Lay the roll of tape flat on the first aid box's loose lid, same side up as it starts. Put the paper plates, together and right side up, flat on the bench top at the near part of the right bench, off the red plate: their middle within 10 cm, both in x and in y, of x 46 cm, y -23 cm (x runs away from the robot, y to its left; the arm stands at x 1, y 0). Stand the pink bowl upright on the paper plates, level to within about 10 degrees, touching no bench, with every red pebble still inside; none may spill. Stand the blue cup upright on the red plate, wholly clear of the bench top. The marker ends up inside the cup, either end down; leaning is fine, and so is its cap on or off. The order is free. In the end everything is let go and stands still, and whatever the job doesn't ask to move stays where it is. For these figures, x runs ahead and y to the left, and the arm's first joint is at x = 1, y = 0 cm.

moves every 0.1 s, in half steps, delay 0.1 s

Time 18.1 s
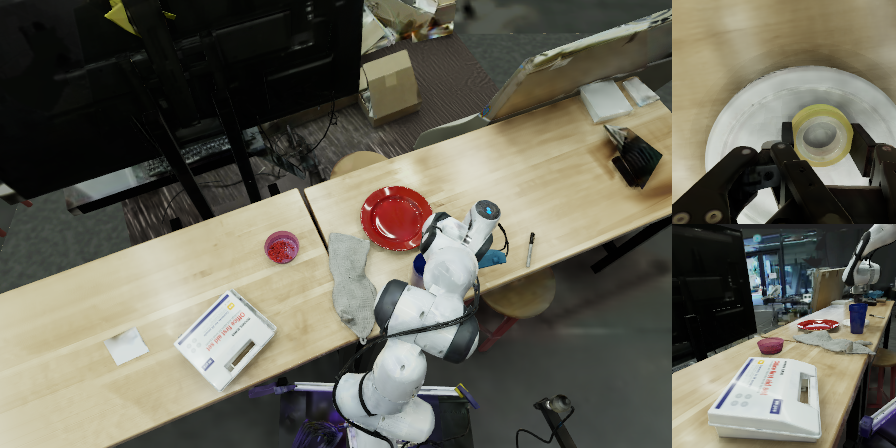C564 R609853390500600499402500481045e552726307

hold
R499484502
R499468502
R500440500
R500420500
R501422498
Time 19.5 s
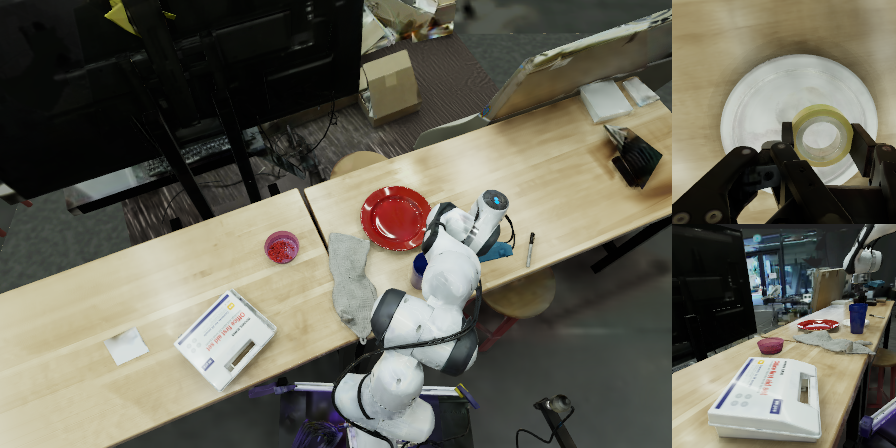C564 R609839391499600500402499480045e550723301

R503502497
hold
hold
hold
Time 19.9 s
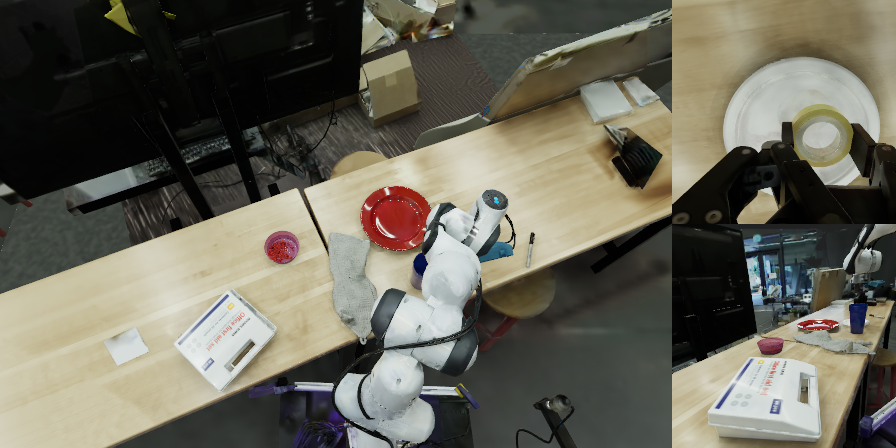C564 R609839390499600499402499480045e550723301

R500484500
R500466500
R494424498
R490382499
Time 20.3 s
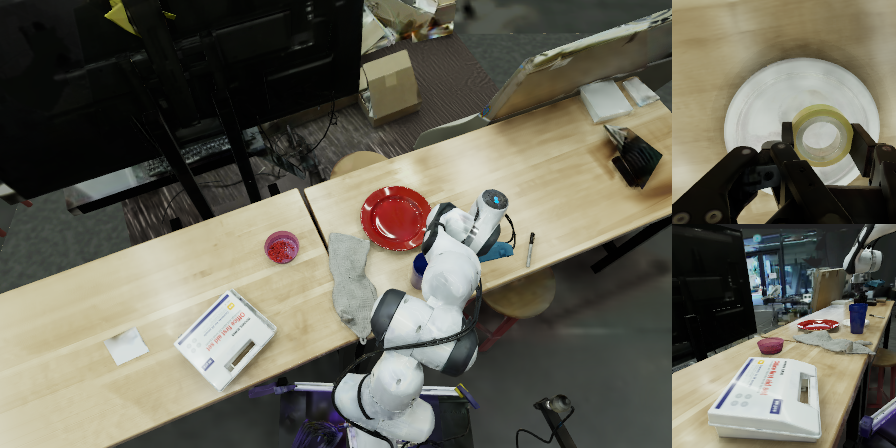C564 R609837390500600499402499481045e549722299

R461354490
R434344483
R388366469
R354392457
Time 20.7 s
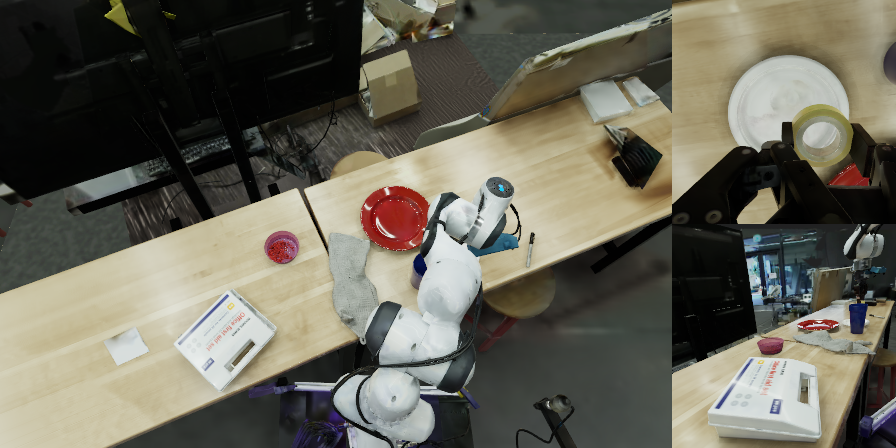C564 R603816388499600499402499481045e544719289

R328432446
R317462435
R315488430
R316502426
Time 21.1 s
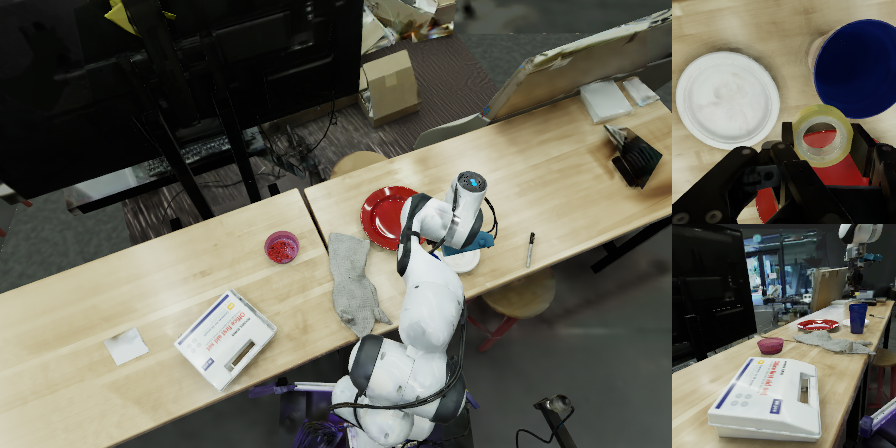C564 R578807382499600499402499481045e537716274

R319512425
R319518425
R319520430
R316522433506500502490
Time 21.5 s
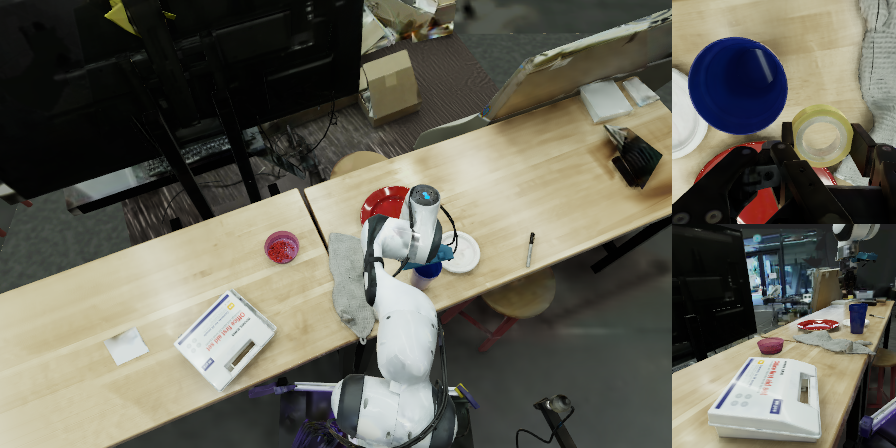C564 R552809372502600497402501480045e531717260

R316522437507500505490
R316522439507500505490
R317522442509500505490
R318522444509500505490
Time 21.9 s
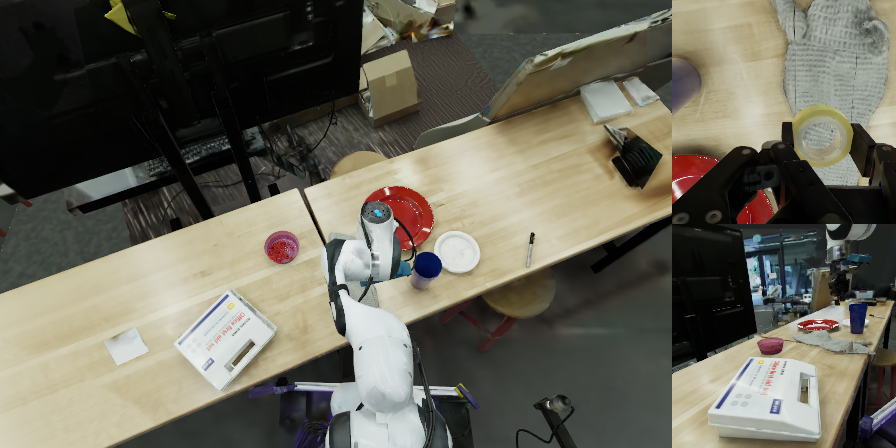C564 R525813363502600496402502480045e529719249

R320522445509500505490
R319522447508502507490
R319522449506502506490
R318522450506502506490
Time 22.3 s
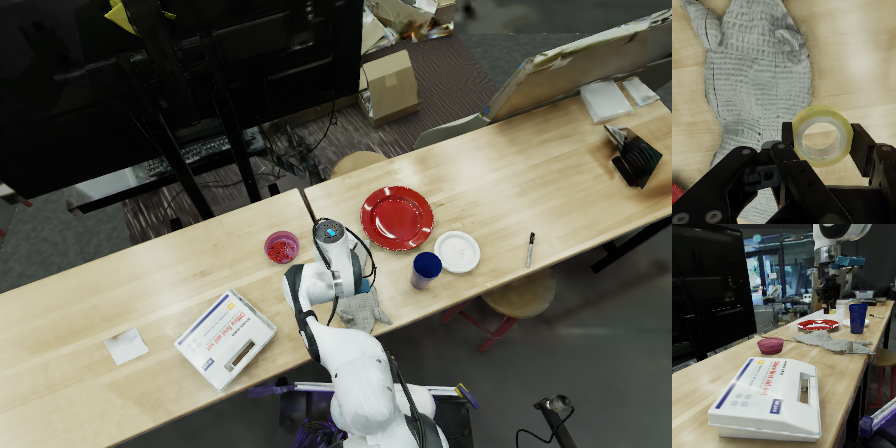C564 R499816354503600498402502480045e528721243

R316522450506500506490
R314524451504500508490
R309524452501500509490
R304524454499502510490
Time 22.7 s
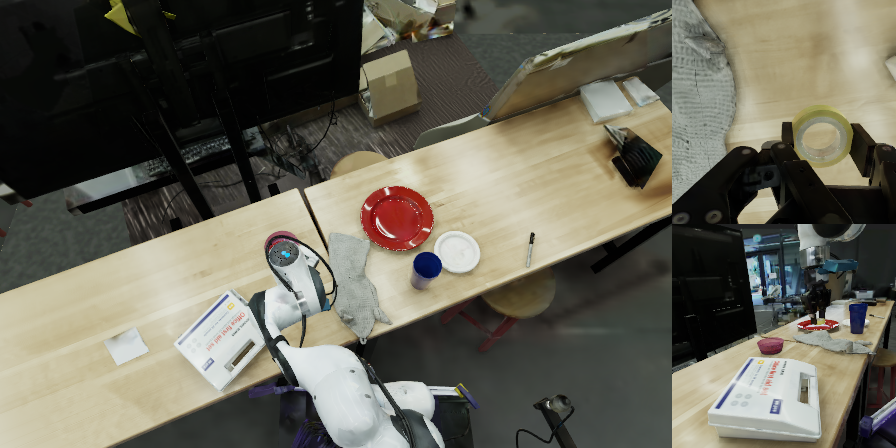C564 R475820344504600501402504480045e527721244

R299522456497502509490
R295524455497500509490
R293524454494500511490
R294524453494500511490
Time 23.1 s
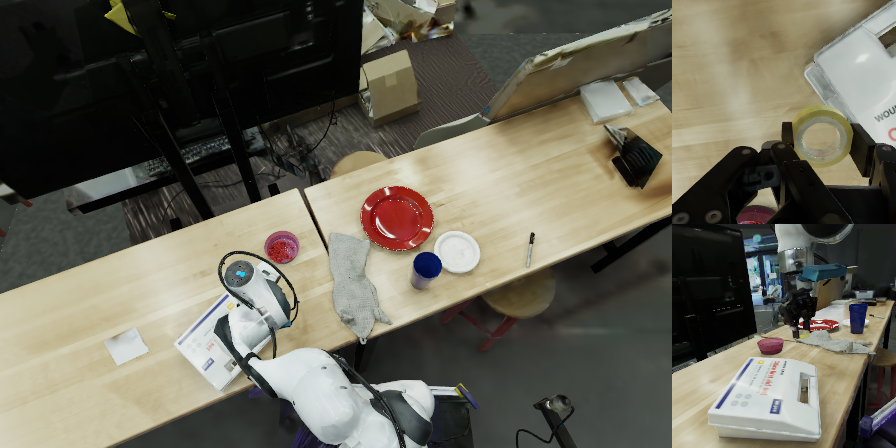C564 R452823337504600503402504480045e524719250

R311530459493500508490
R325536466493500508490
R365546480491500507490
R397556491490500509490
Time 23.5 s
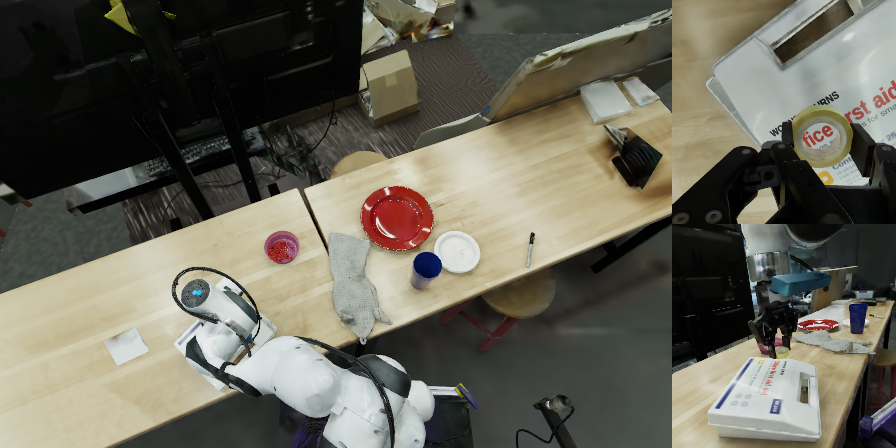C564 R429827329504600504402505480045e519718264

R430552499490502509490
R451544502490502509490
R463524502493500508490
R468508499495500509490
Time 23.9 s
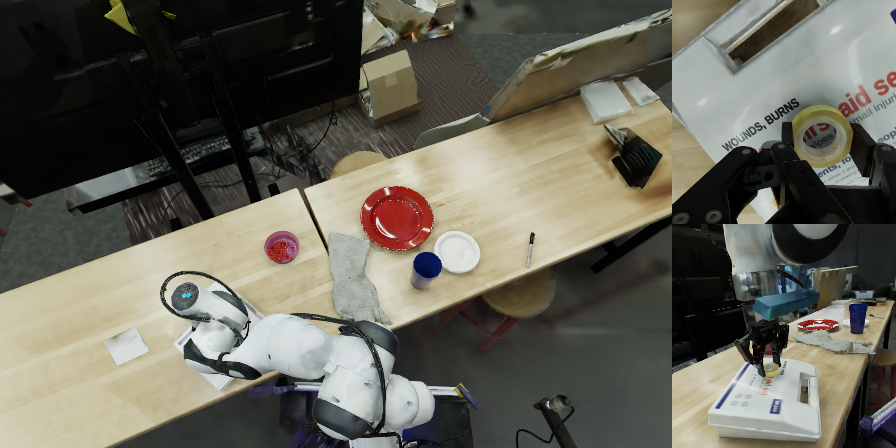C564 R422836329503600501402503481045e516718279

R473498499497500508490
R475498498497500508490
R477498498498500506490
R477498498498500506490
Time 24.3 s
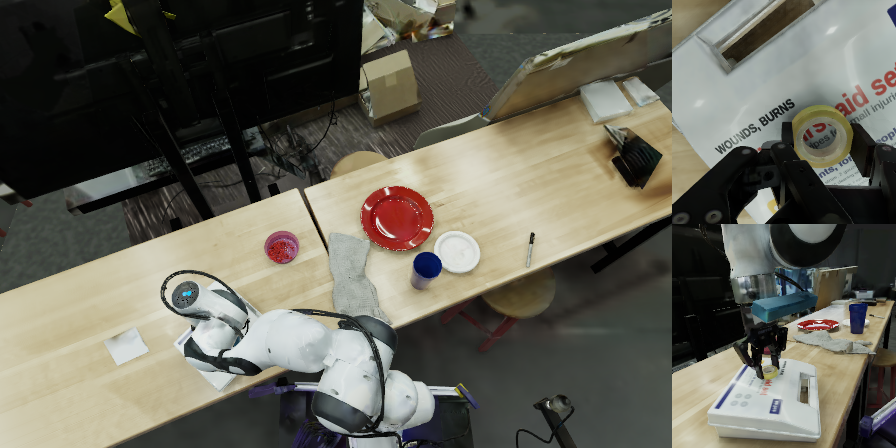C564 R421836329502600501402503481045e516719281

R481498500
R487498502
R493498502
hold
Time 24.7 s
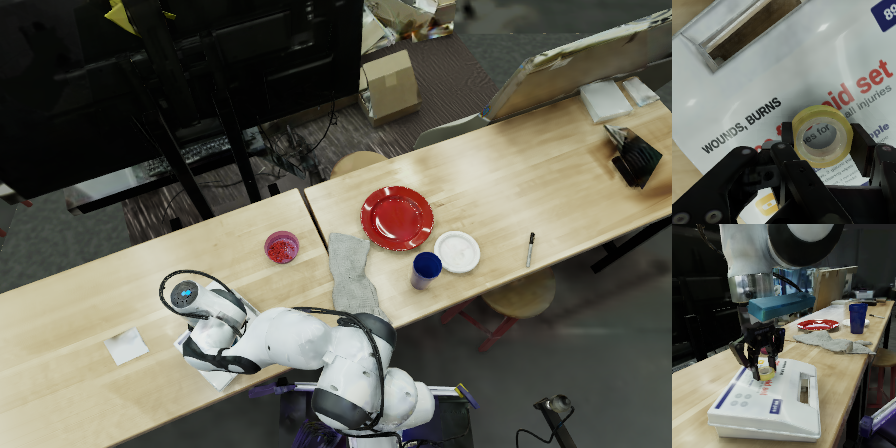C564 R418836328500600500402500481045e516719282

hold
hold
hold
hold
R502500501502500501514
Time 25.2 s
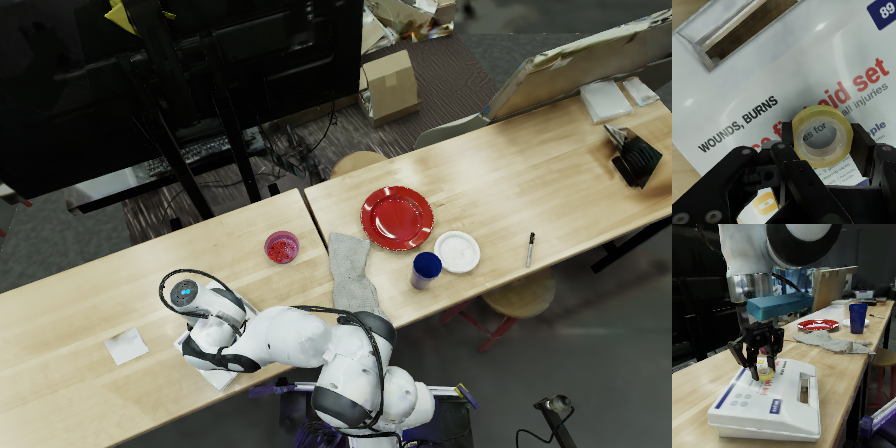C564 R418836328500600499402500481045e516719283

R502500501500500500513
R502500501500500500513
R502500501500500500505
hold
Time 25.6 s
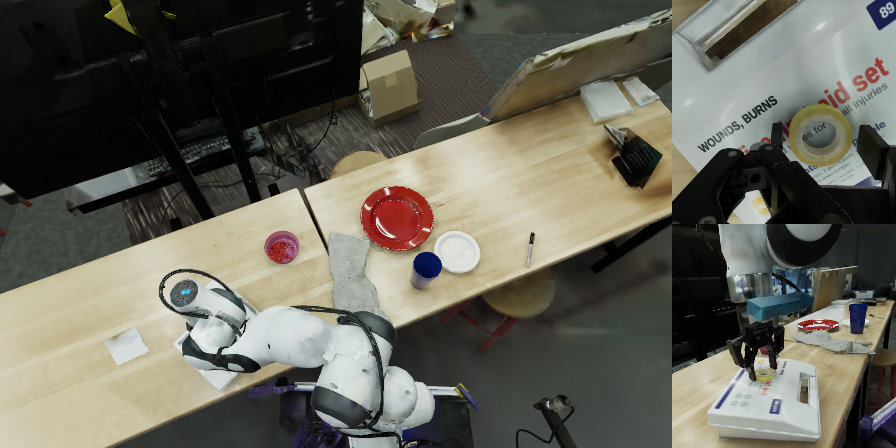C564 R418836328500600499402500481058e516719283

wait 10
R502482501
R504464501
R514442526501500498500
R526424547501502496500
R546436591501504492500
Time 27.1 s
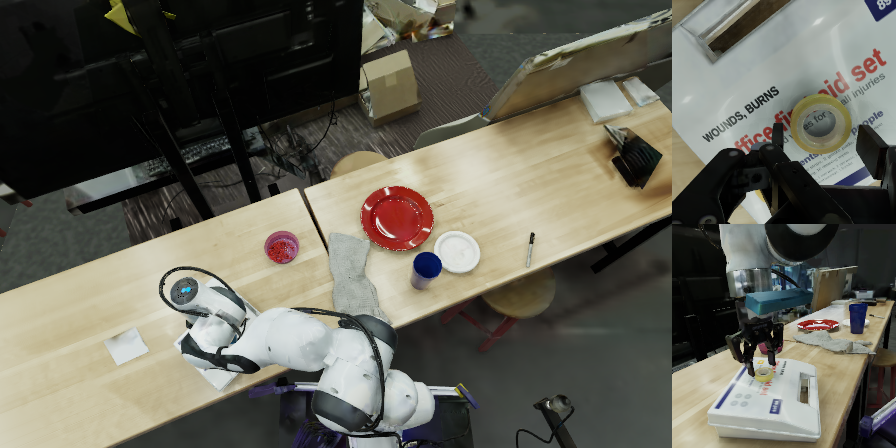C564 R419831332499600501402500482057e516719281

R560454623498508489500
R569478647497512484500
R572494663496512482500
R567504666492514480500
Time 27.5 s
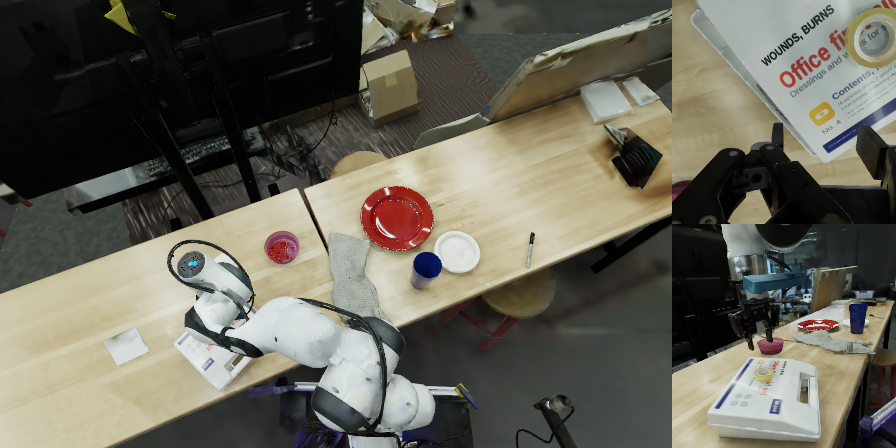C564 R430824353506600505401506488057e518719285

R560508667490516481500
R554510665491518482500
R550510664491518482500
R542512644492516487500
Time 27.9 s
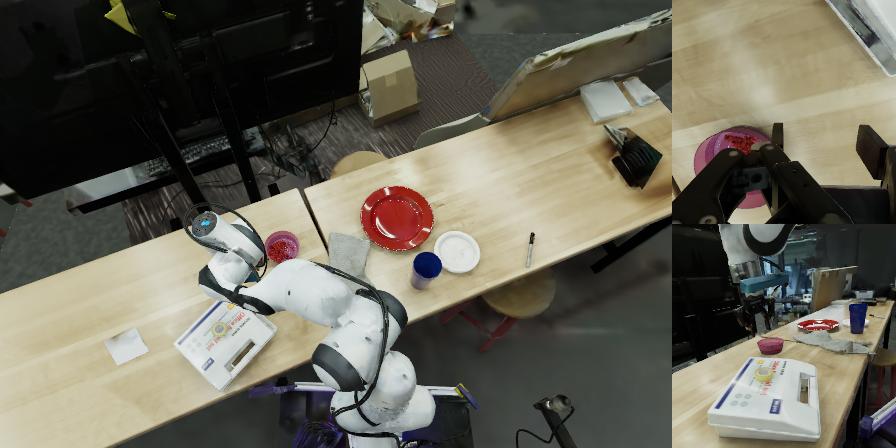C564 R442824379515599504401515495057e519723300

R534512625491514488500
R519512590493510491500
R509510565494506492500
R497508533494502494500
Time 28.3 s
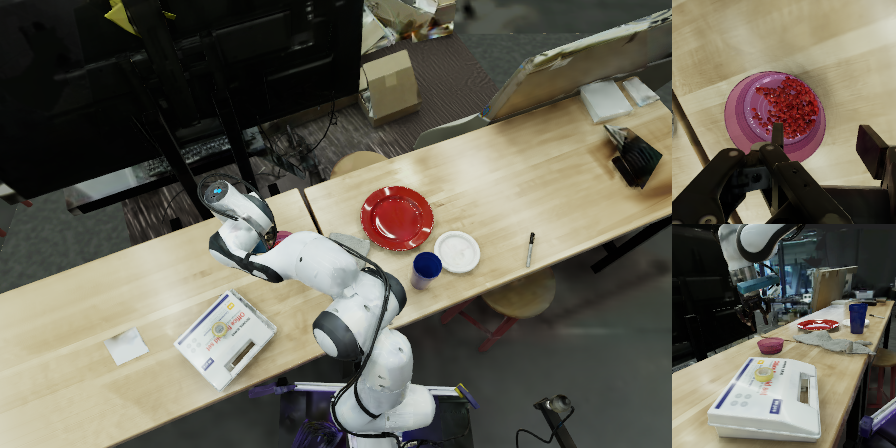C564 R448825395518598502402518500057e519729312

R493506514496502494500
R494504504496500494500
R496504501496500492500
R497504501496500492500
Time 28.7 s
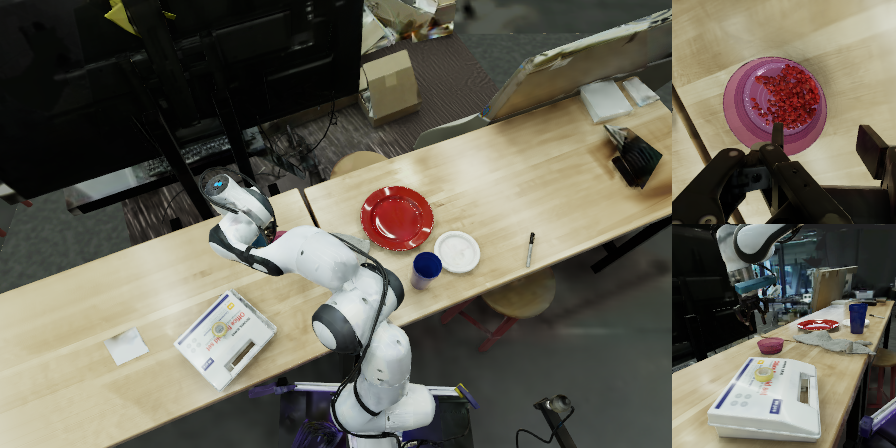C564 R447825397518598501402518501057e519731315

R499506502498500495500
R497508503
R499508502
R499504502
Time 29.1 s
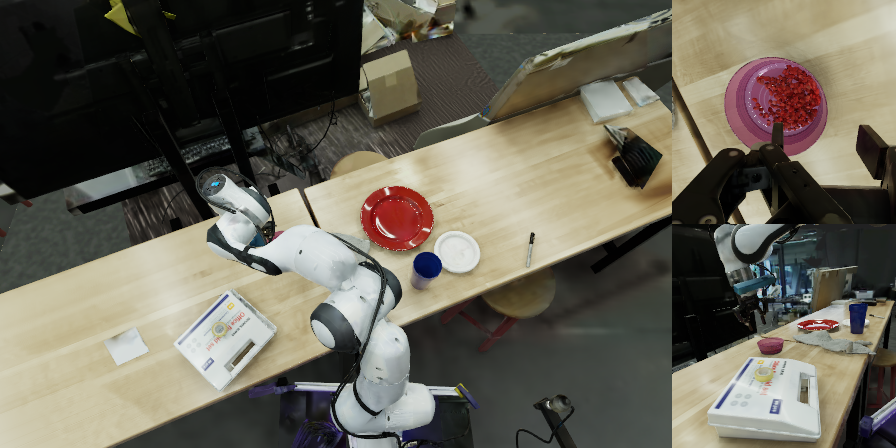C564 R447826397520598500402520500057e518732316

hold
hold
hold
hold
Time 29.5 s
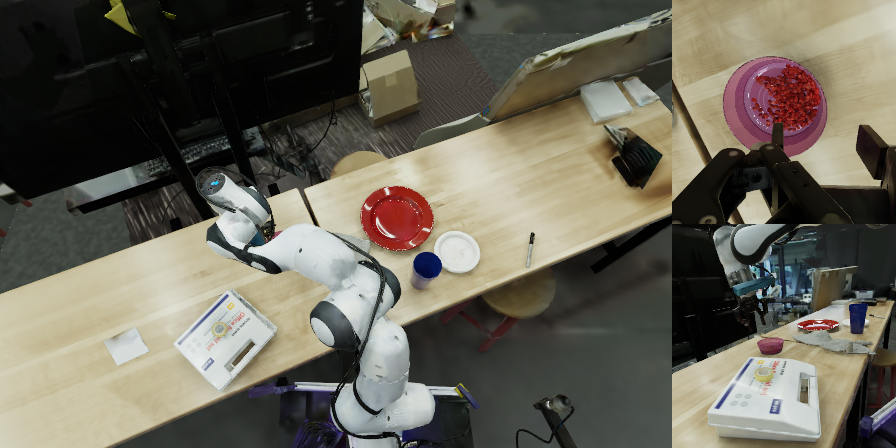C564 R447826398520598500402520500057e518733317

hold
hold
R502512501500500500473
R501524504500500500473
R499554510500500500477
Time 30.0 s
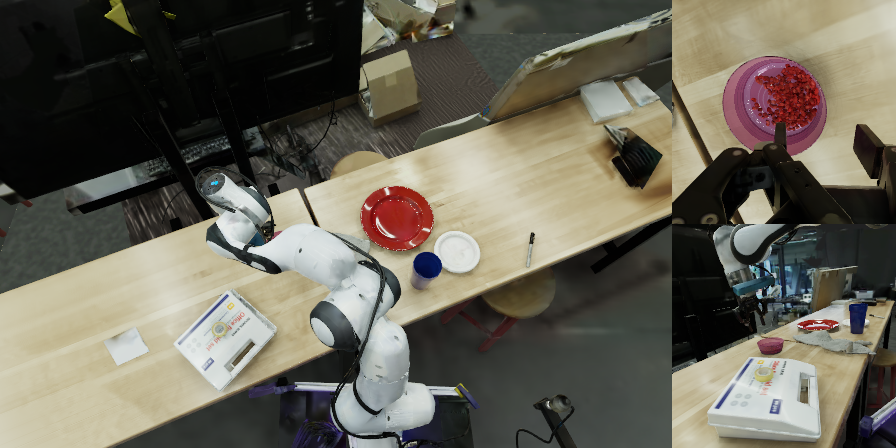C564 R447826398520598500402520500048e517733317

R497582516500500500488
R494602517
R491610518
R492596512
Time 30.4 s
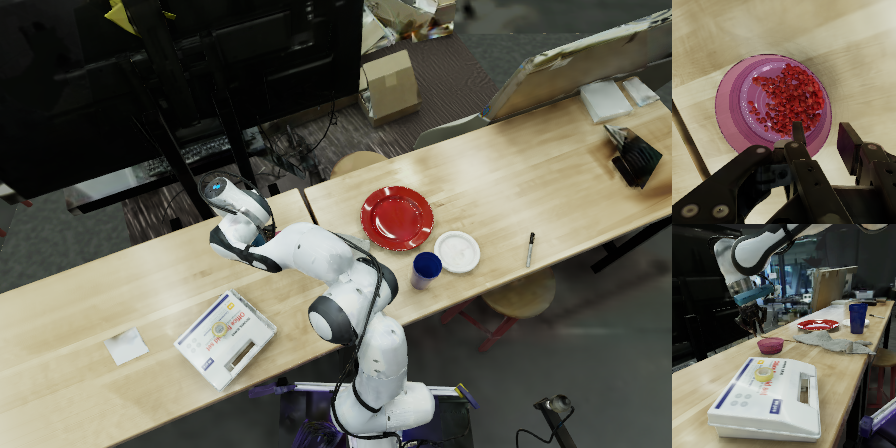C564 R448837399523597499403523501030e516736321

R493576508
R494552504
R496536505
R495522502
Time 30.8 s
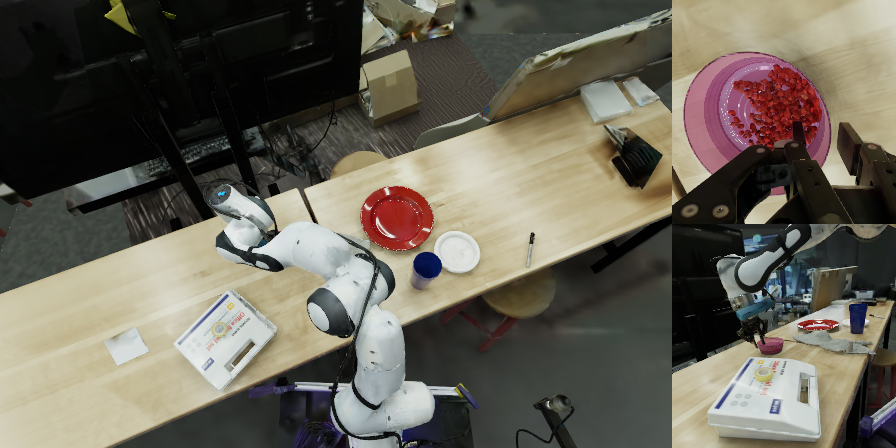C564 R448847400522597498403522500030e516740325

R495514502
R495510502
R495510502
R495510502
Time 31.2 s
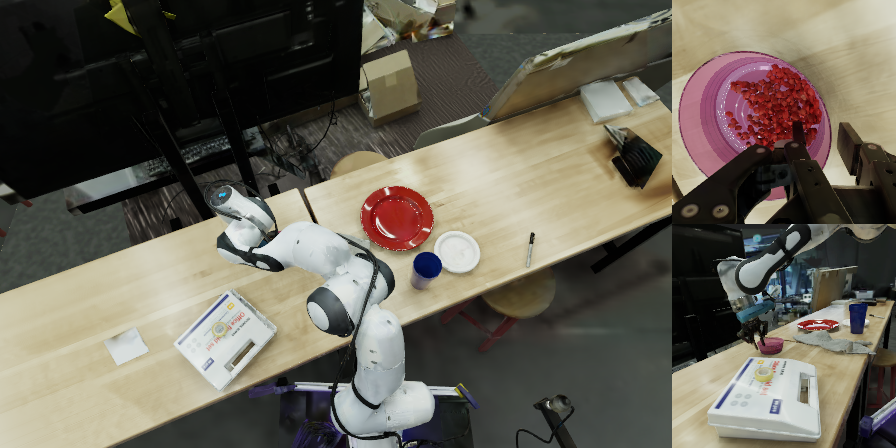C564 R448848400522597498402522501030e515740326

R498508499
R501504498
hold
R503496499
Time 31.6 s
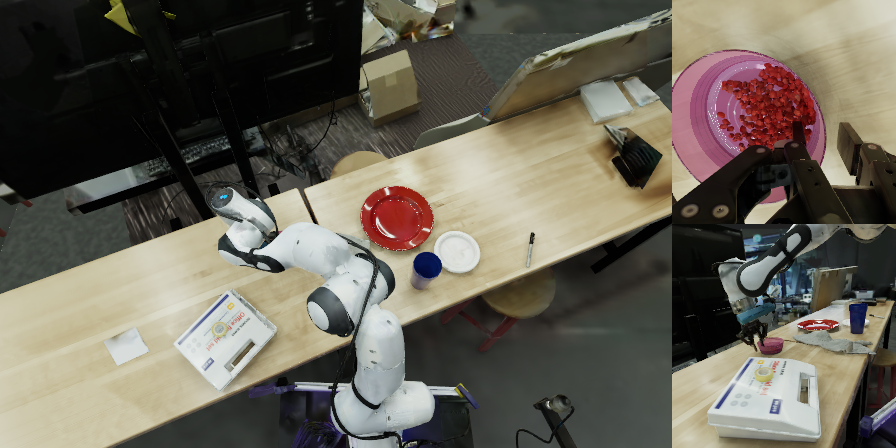C564 R447849400520598499402520500030e516740326

R503494499
R504494499
R504494499
R504496499
hold
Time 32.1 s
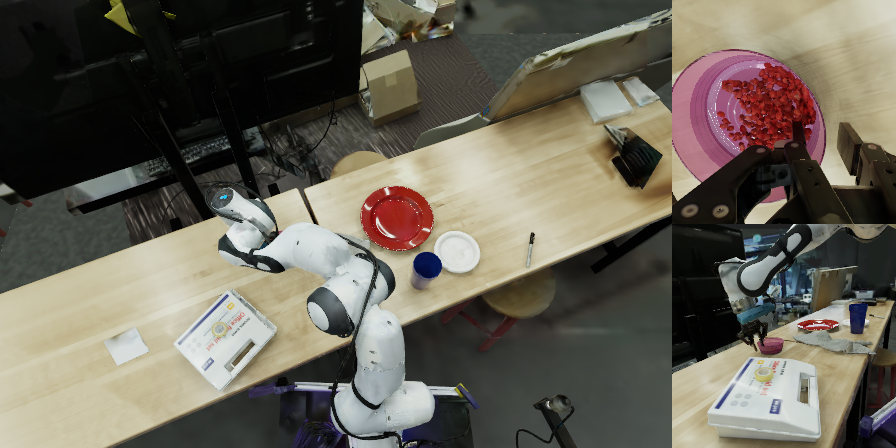C564 R447849401520598500402520500030e516740325

hold
hold
hold
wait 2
R498500499500500500470
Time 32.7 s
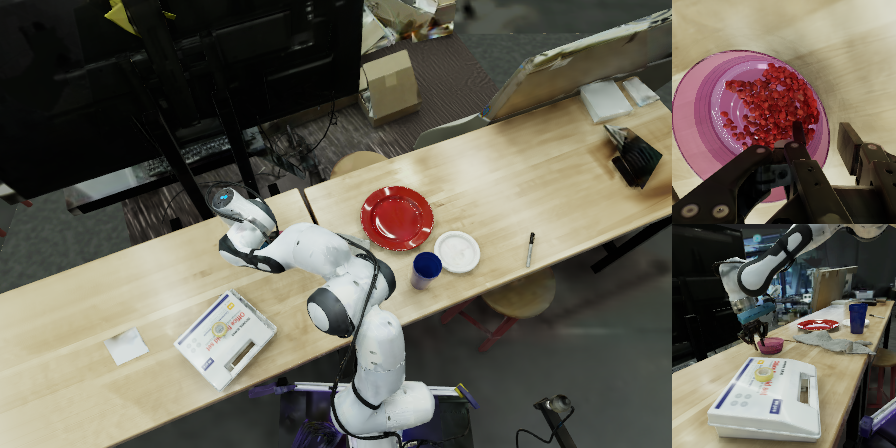C564 R447849401521598500402521501030e516740325

R498500499500500500470
R496500499500500500474
R498500499500500500484
R498500499500500500495
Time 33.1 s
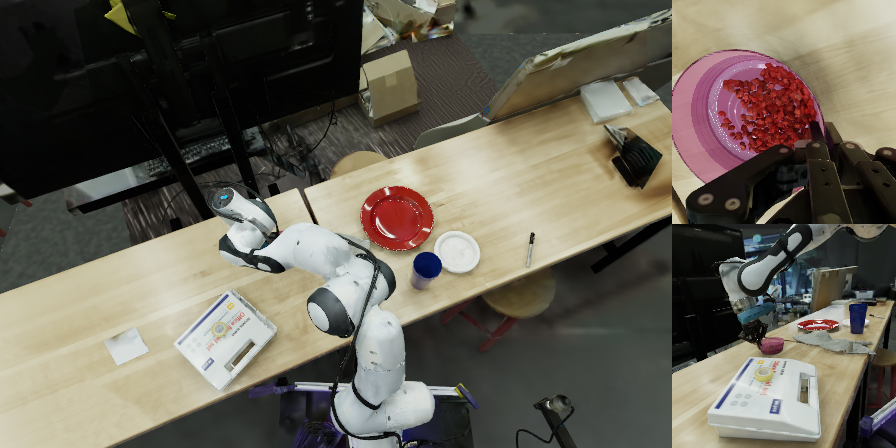C564 R448849401521598500402521501004e516740325

hold
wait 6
R498482499
R498466499
R500436500
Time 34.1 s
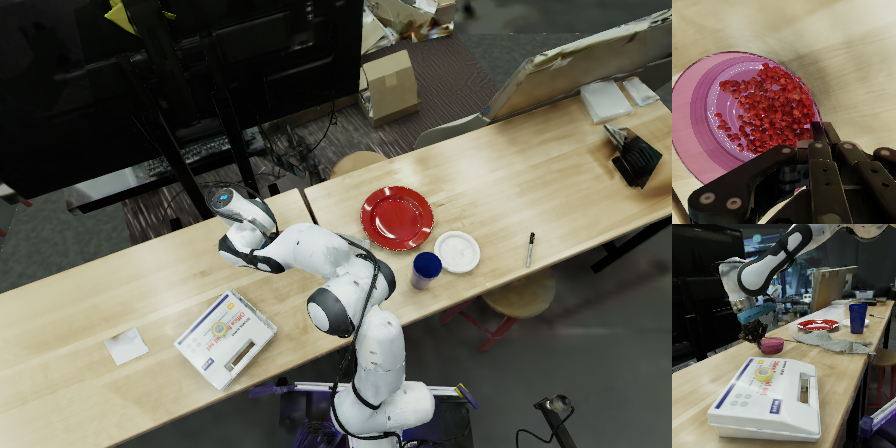C564 R447848400521598500402521500004e516739324

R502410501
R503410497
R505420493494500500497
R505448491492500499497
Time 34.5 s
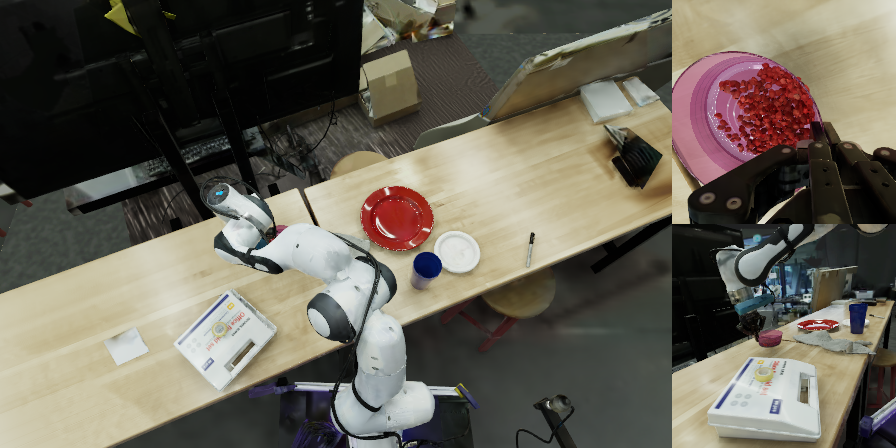C564 R446837401521598504402521502004e516736321

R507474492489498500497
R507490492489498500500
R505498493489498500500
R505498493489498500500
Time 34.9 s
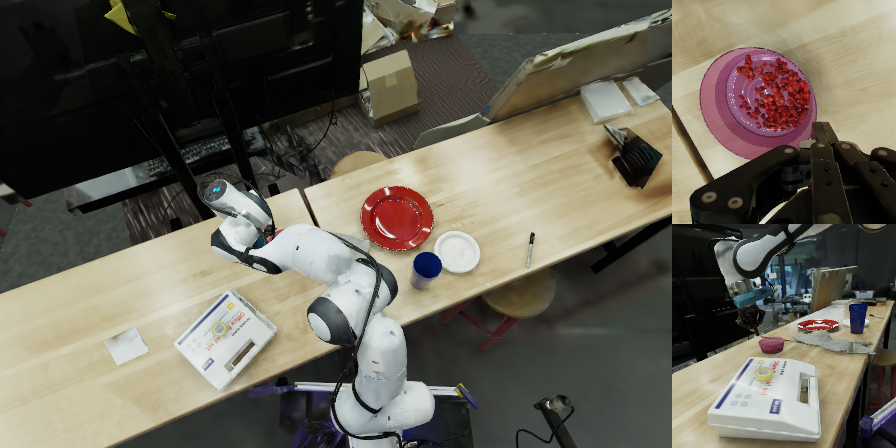C564 R447834401521598504402521503001e516735320

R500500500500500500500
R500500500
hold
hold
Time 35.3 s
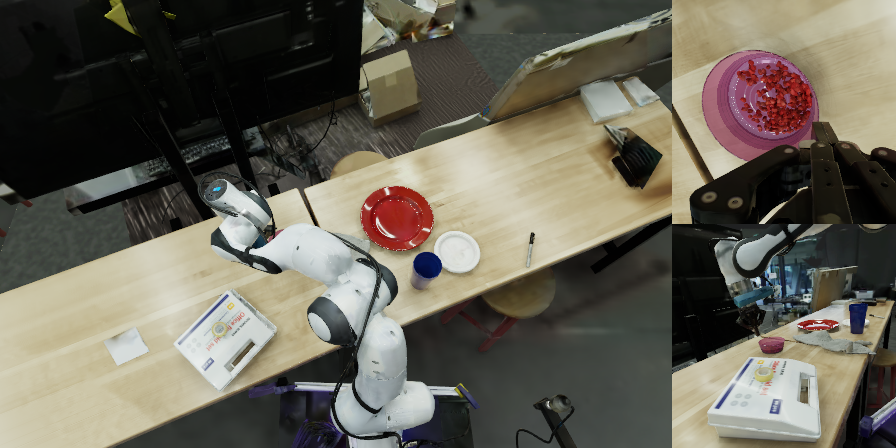C564 R447834401521598503402521502001e516735320

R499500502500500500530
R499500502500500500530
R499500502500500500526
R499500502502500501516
